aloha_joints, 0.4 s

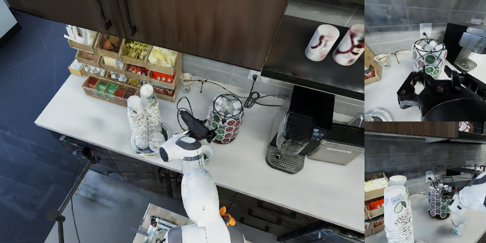R joints 25 -23 0 -150 -95 136 -60, 523 107 254, 84 -37 -40, -40 -92 1, 65. Camera -126 11 1337, 49 19 -85, 36 -93 0
[0.439, -0.403, -0.003, -2.614, -1.666, 2.368, -1.048, 0.74]

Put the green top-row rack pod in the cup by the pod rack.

[0.422, -0.347, 0.037, -2.631, -1.917, 2.261, -0.813, 0.74]
